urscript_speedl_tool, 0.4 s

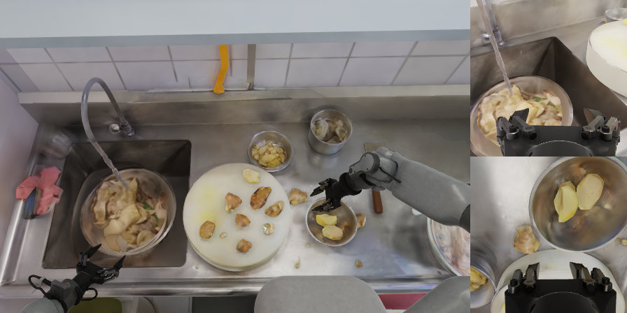R 245 1120 394, -45 89 0, 0 0 -100, 52. L -403 1120 235, 30 60 74, 92 2 -39, 89. Camera 1255, -1 89 45, 100 1 0

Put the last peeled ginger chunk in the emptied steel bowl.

speedl(in_tool([-0.198, -0.138, 0.082, -0.01, 0.14, 0.01]), a=5) # right
rq_move(107) # right
speedl(in_tool([0.000, 0.000, 0.000, 0.00, 0.00, 0.00]), a=5) # left
rq_move(0) # left
